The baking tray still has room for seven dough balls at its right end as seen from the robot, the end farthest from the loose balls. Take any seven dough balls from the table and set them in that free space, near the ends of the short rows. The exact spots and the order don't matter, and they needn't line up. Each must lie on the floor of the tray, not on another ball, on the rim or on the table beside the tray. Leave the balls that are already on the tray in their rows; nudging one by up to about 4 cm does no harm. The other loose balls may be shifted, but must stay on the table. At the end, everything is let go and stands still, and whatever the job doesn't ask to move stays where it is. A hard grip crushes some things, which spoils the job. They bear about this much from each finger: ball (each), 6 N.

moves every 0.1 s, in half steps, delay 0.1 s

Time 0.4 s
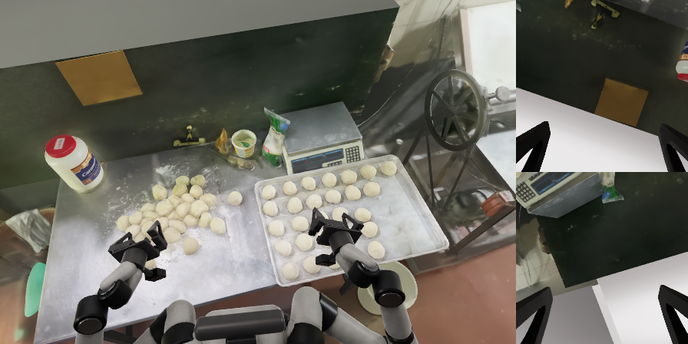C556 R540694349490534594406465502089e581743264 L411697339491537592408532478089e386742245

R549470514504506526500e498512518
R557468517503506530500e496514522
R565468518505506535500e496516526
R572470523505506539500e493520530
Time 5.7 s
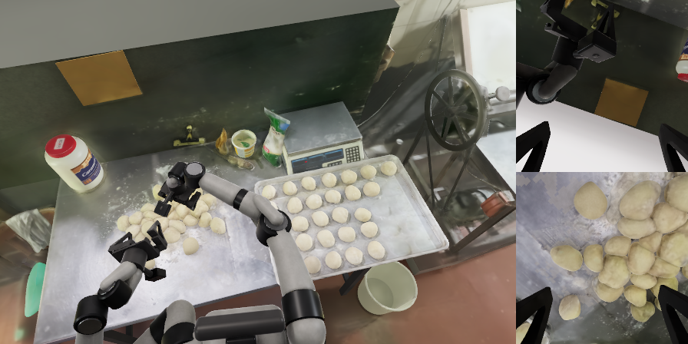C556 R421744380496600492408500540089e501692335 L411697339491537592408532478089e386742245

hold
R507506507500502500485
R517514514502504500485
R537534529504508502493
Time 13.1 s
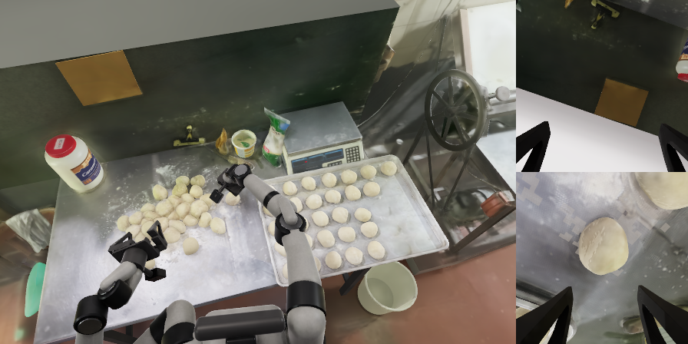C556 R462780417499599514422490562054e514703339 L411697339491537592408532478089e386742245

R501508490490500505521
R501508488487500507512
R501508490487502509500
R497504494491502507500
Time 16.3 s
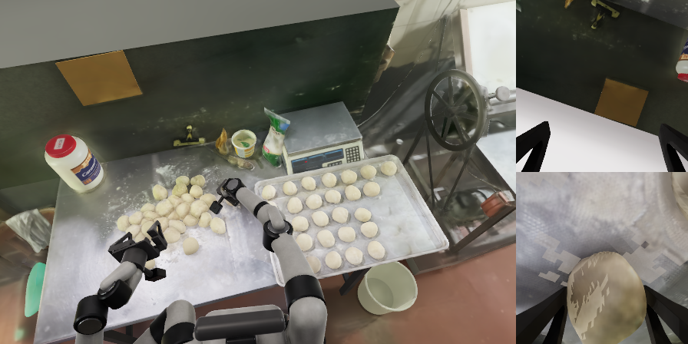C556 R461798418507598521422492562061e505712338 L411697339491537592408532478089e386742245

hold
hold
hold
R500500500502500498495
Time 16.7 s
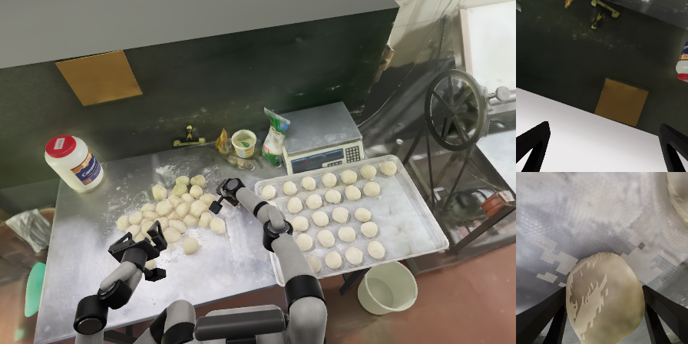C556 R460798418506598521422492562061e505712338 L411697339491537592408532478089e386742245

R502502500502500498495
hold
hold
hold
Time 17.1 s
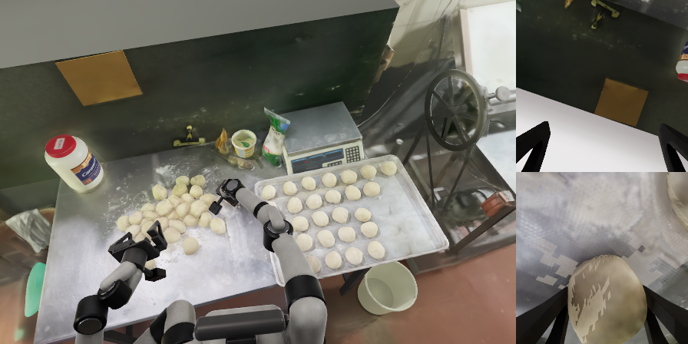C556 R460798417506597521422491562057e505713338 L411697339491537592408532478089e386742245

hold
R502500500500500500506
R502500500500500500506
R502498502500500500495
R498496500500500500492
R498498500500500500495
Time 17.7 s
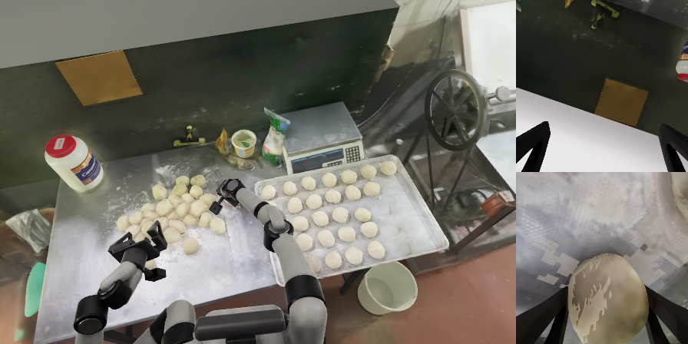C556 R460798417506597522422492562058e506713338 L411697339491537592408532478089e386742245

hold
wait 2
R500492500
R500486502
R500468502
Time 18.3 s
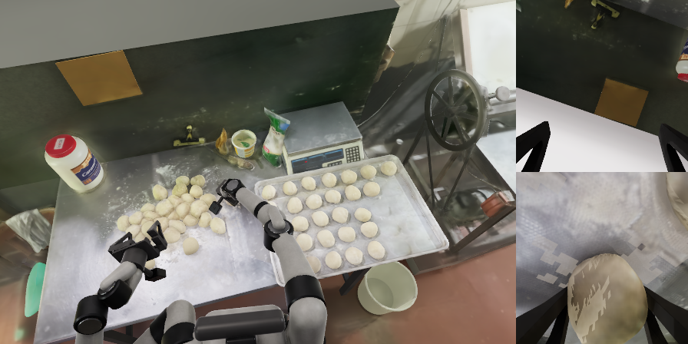C556 R460797418506597522422491562056e506712338 L411697339491537592408532478089e386742245

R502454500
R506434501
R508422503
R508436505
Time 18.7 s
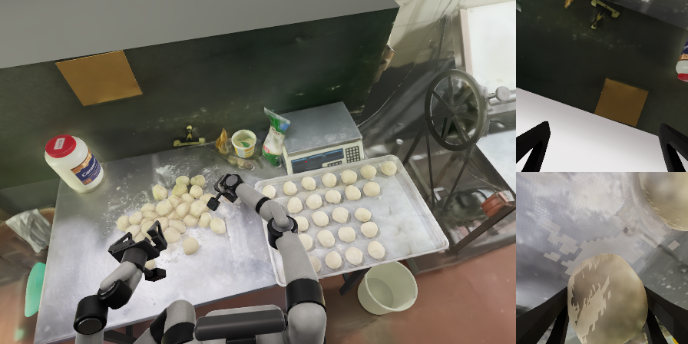C556 R459787417505598522421490561056e509707338 L411697339491537592408532478089e386742245

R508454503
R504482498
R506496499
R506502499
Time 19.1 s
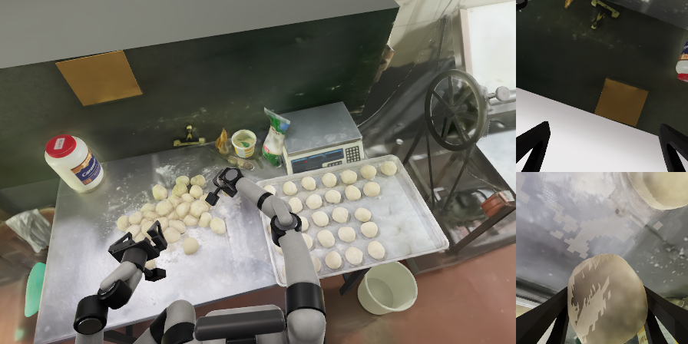C556 R459779418505597522422490561056e511702338 L411697339491537592408532478089e386742245

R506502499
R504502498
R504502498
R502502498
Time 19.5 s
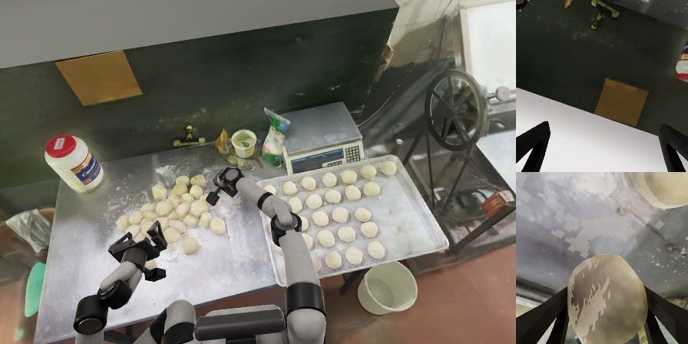C556 R459779418506597522422491561056e511702338 L411697339491537592408532478089e386742245

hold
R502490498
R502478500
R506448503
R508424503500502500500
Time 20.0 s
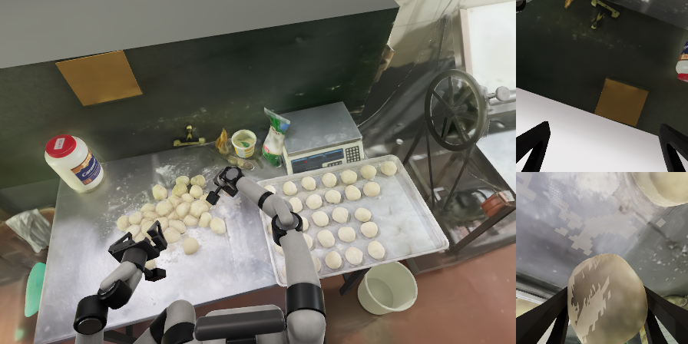C556 R460777417506598521422492562056e512700338 L411697339491537592408532478089e386742245

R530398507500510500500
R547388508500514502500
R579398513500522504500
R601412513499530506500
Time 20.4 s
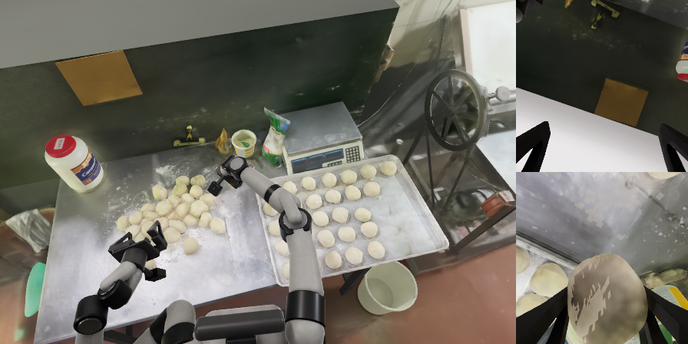C556 R466762417509598519425494565056e517692336 L411697339491537592408532478089e386742245

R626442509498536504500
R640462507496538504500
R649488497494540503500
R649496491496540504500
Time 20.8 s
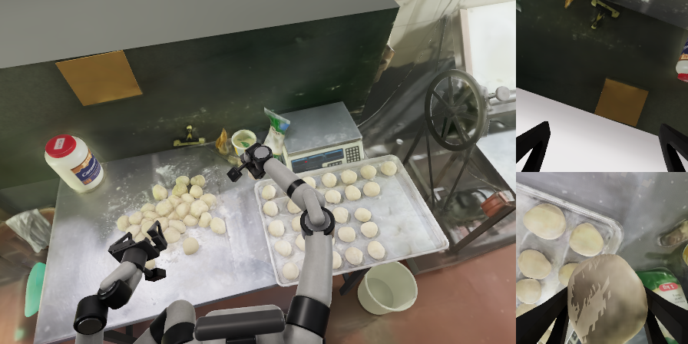C556 R492749419509599514445493583056e532683331 L411697339491537592408532478089e386742245

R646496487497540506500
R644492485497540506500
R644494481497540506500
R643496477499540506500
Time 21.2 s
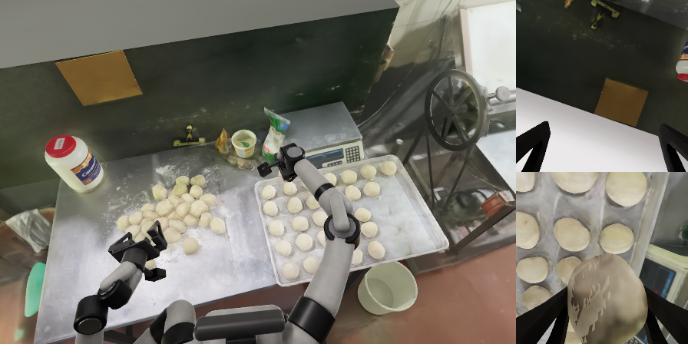C556 R522749415509599507471496596056e546681325 L411697339491537592408532478089e386742245

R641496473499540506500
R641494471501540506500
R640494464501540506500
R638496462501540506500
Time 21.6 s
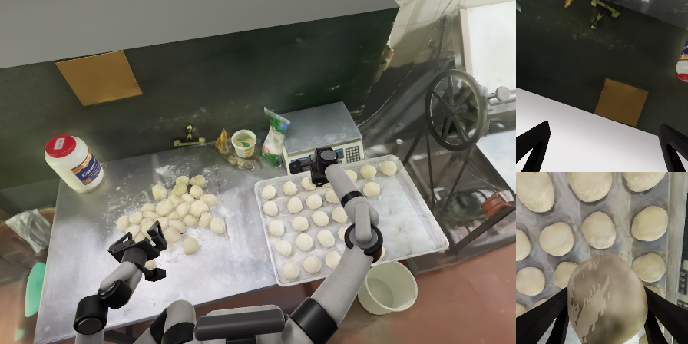C556 R550749409506600502500498600056e557679317 L411697339491537592408532478089e386742245

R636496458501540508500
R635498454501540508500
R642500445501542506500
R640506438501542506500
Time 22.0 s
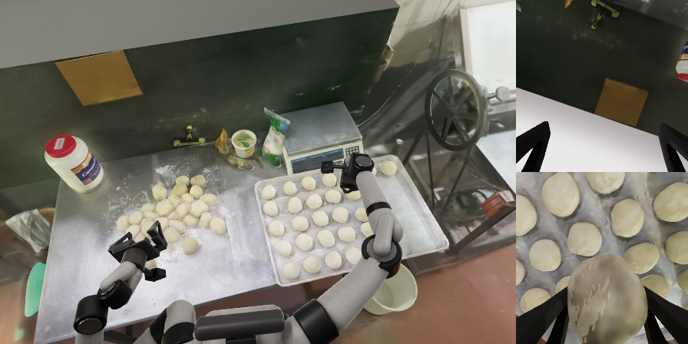C556 R576747400500600502526498596056e565678309 L411697339491537592408532478089e386742245

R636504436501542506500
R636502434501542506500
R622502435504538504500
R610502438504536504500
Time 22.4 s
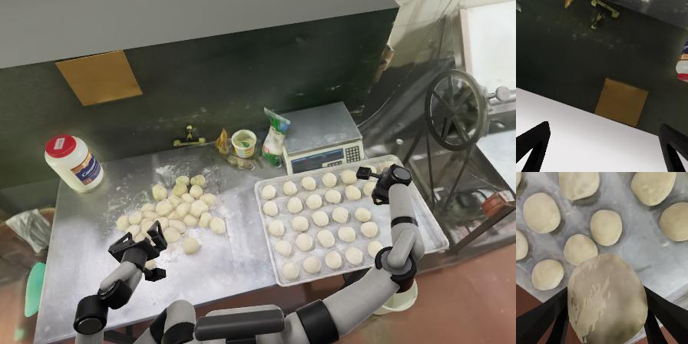C556 R603748387497600503553500585056e571679302 L411697339491537592408532478089e386742245

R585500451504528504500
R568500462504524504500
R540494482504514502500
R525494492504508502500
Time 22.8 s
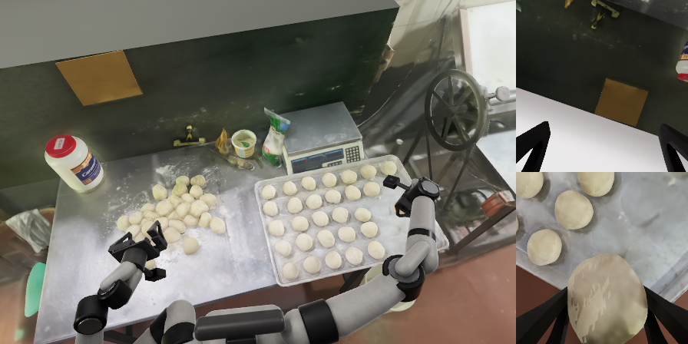C556 R620749376495600504568500574056e574680298 L411697339491537592408532478089e386742245

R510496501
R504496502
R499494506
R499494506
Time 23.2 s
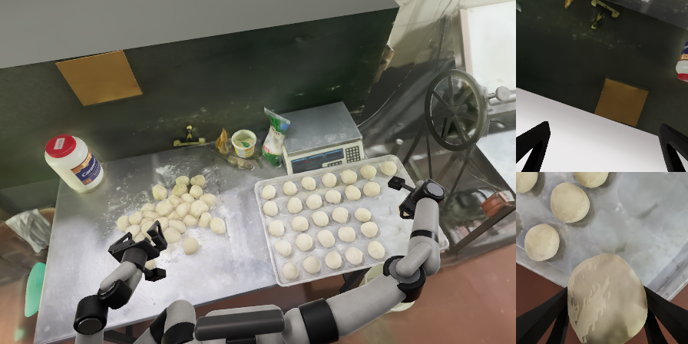C556 R622749375495600504570501572056e574680298 L411697339491537592408532478089e386742245

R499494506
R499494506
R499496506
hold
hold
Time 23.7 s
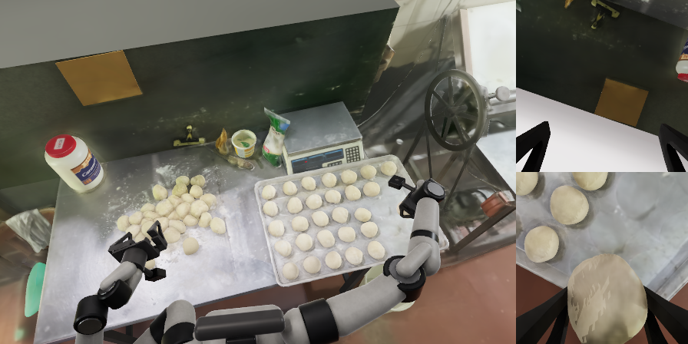C556 R622748375494600505570500572056e574680298 L411697339491537592408532478089e386742245

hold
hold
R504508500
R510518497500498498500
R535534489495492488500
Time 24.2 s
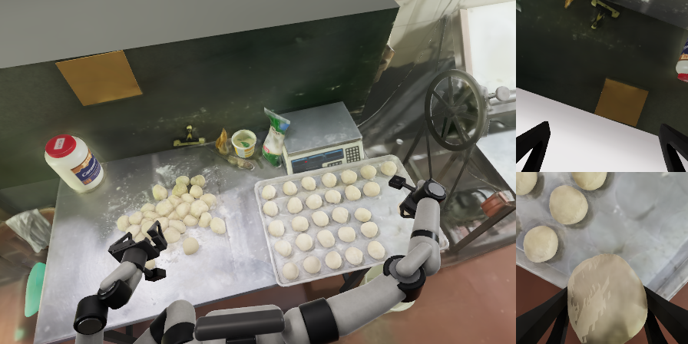C556 R623749375494600505569501572056e574681298 L411697339491537592408532478089e386742245

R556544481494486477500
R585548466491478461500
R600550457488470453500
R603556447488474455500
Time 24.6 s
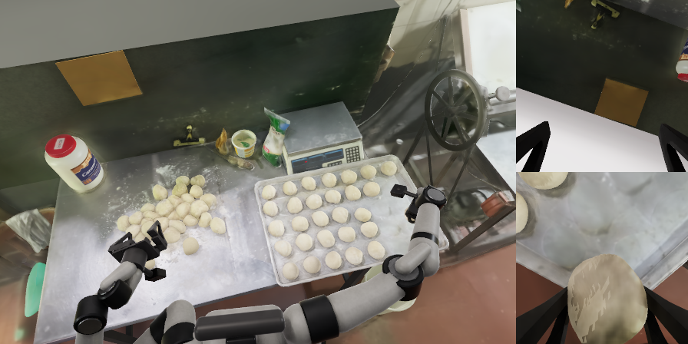C556 R634756373512599502558491581056e575683299 L411697339491537592408532478089e386742245

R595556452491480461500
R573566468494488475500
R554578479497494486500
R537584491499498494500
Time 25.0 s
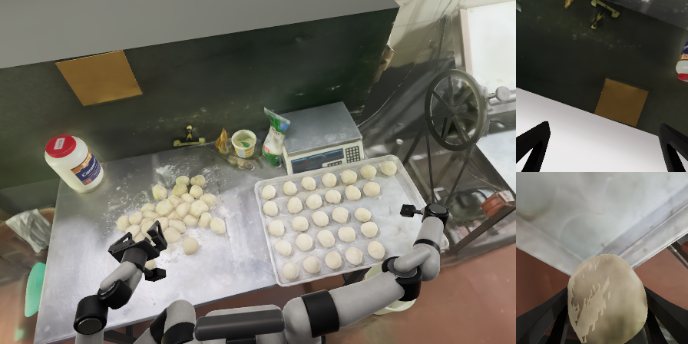C556 R652768364533594500546483587056e577689301 L411697339491537592408532478089e386742245

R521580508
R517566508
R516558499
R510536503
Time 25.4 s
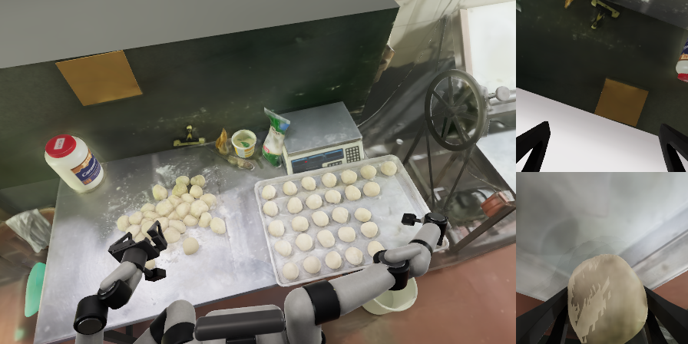C556 R657782364534594501545483588056e576700309 L411697339491537592408532478089e386742245

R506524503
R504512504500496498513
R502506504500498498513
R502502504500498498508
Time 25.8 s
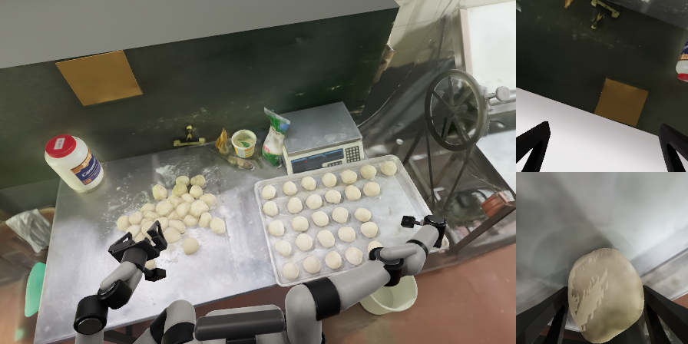C556 R658786364534594500545484588064e575704312 L411697339491537592408532478089e386742245

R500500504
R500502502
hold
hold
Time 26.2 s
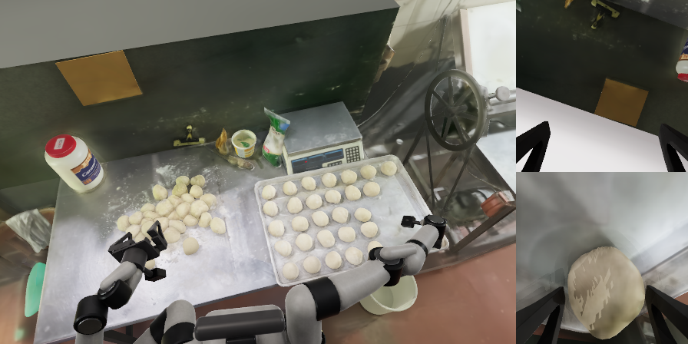C556 R658785365534594501545483588068e575704312 L411697339491537592408532478089e386742245

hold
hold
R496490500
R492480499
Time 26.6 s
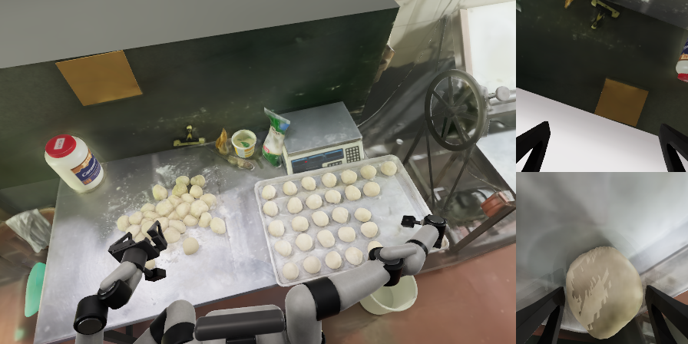C556 R658786364535594500544483588068e575704312 L411697339491537592408532478089e386742245

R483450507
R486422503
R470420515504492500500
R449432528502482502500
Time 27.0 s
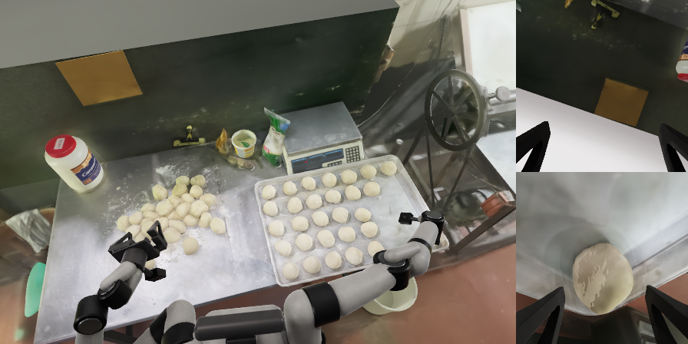C556 R654777366535594502541483590068e576696307 L411697339491537592408532478089e386742245

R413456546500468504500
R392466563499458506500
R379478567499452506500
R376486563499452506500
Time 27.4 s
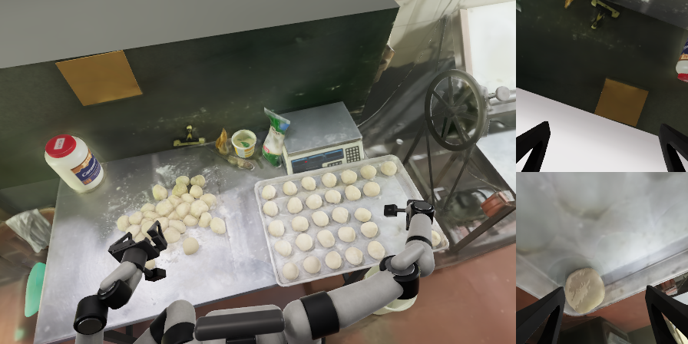C556 R635769376531595510519484597068e575687301 L411697339491537592408532478089e386742245

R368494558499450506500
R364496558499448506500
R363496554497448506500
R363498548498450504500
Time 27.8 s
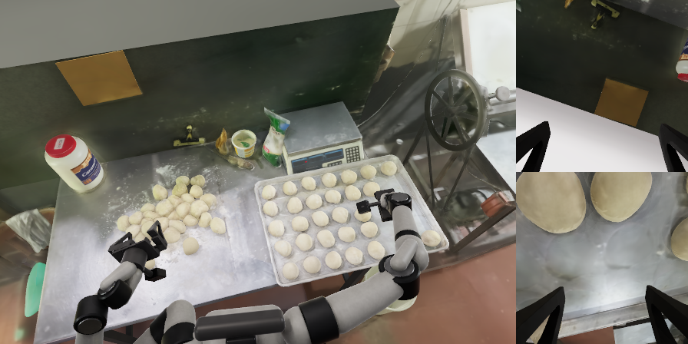C556 R609769388521596518485485598068e574683300 L411697339491537592408532478089e386742245

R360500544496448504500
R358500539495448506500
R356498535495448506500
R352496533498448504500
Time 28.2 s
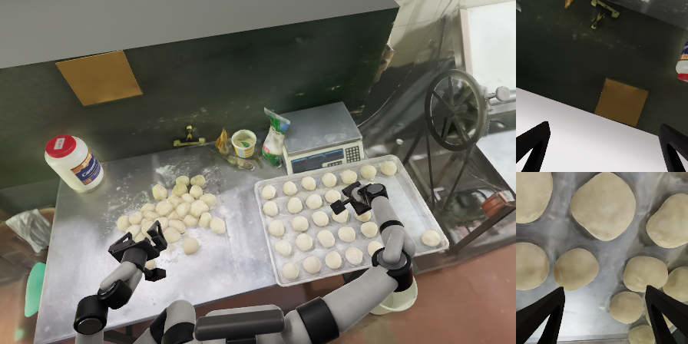C556 R581770395511597520452488587068e570682305 L411697339491537592408532478089e386742245

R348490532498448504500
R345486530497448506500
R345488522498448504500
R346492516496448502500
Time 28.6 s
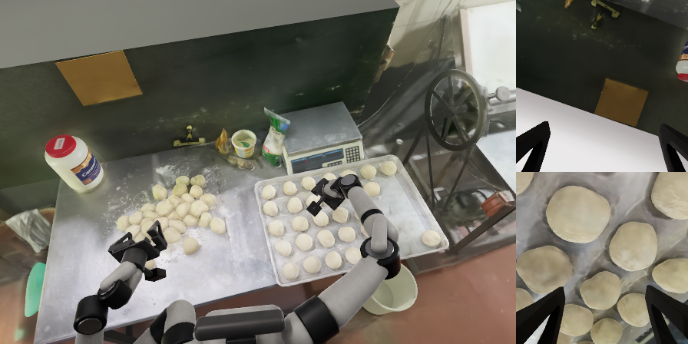C556 R552770399501598518425489565068e564683312 L411697339491537592408532478089e386742245

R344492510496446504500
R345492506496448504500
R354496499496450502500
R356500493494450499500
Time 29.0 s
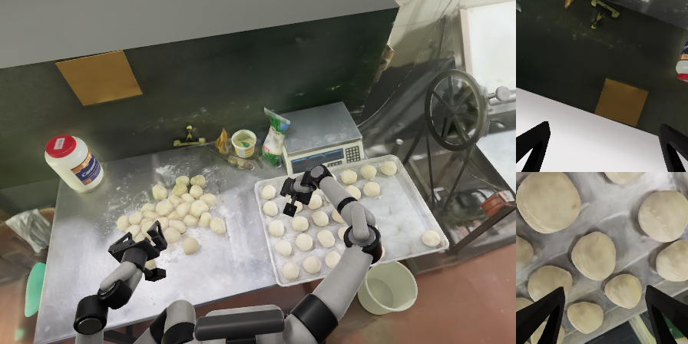C556 R521769399493599514406489533068e555684321 L411697339491537592408532478089e386742245

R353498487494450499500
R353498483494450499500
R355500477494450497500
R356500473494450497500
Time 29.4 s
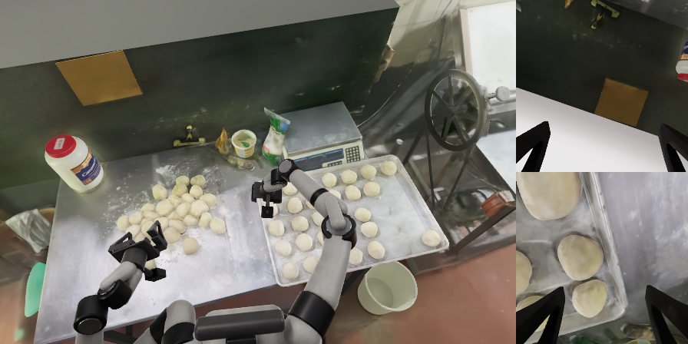C556 R492769396489599506401489498068e542688330 L411697339491537592408532478089e386742245

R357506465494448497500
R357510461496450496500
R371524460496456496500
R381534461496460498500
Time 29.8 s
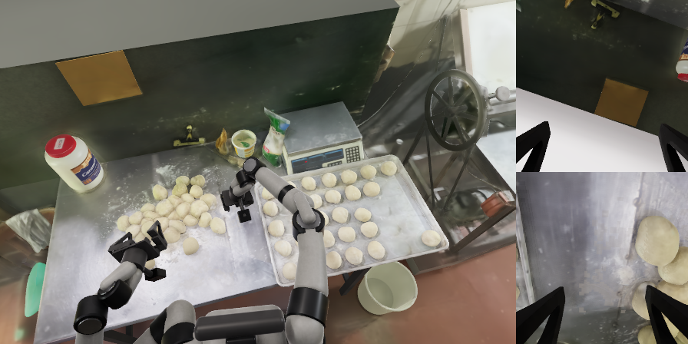C556 R464770389491600499407491464068e523695337 L411697339491537592408532478089e386742245

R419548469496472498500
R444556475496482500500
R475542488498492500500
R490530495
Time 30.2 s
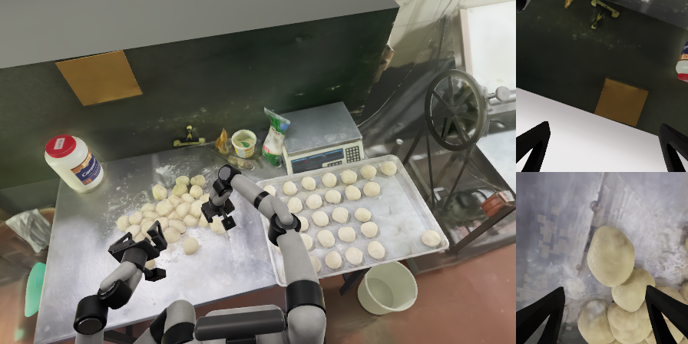C556 R449779383494600497415493447068e509704339 L411697339491537592408532478089e386742245

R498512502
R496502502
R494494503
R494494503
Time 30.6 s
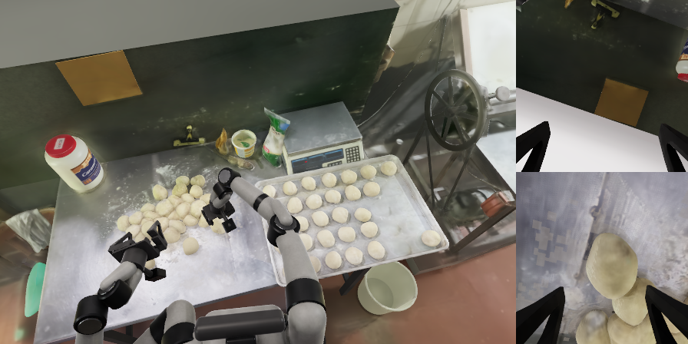C556 R450782383495600496416494447068e509706339 L411697339491537592408532478089e386742245

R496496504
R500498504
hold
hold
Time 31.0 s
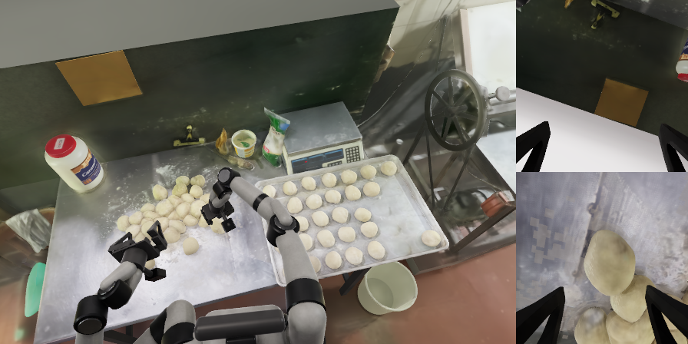C556 R449782383494600496415493447068e509707339 L411697339491537592408532478089e386742245

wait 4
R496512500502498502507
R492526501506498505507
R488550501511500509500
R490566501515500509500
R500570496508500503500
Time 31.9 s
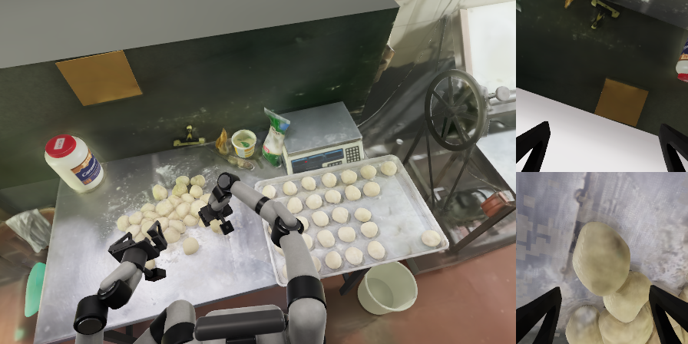C556 R445787384487599503416491446074e512711340 L411697339491537592408532478089e386742245

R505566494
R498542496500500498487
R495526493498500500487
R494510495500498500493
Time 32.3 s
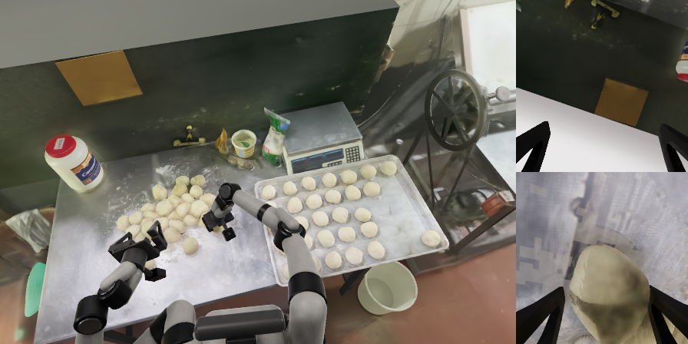C556 R446798384487599505416492446064e514718340 L411697339491537592408532478089e386742245

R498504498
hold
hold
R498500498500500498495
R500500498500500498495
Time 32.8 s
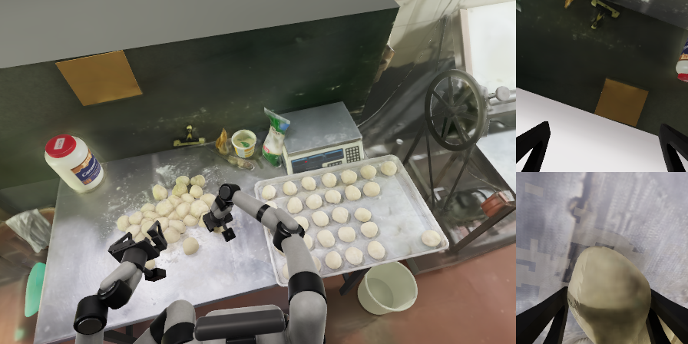C556 R446798384487599505416492446060e514719340 L411697339491537592408532478089e386742245

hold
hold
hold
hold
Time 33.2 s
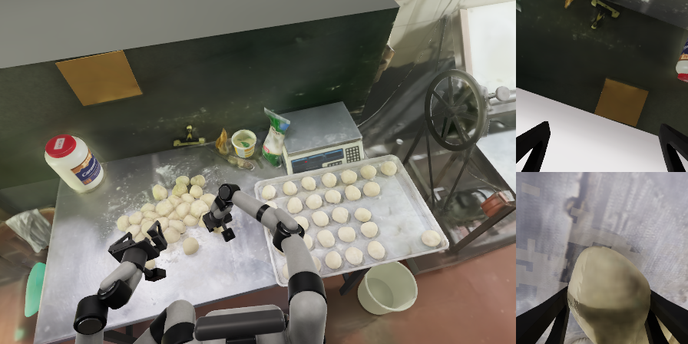C556 R445798383487599504416491446058e514719340 L411697339491537592408532478089e386742245

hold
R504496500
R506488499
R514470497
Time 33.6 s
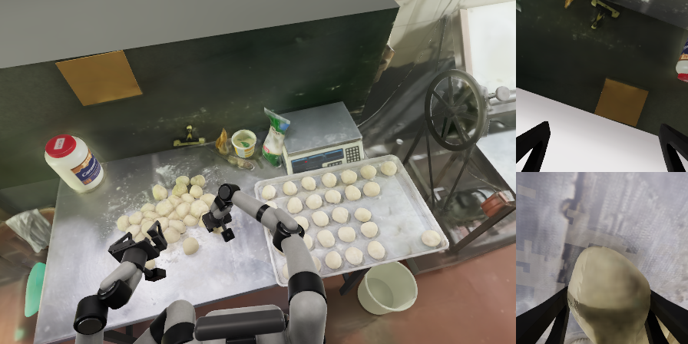C556 R445798383487599503416490446058e514718340 L411697339491537592408532478089e386742245

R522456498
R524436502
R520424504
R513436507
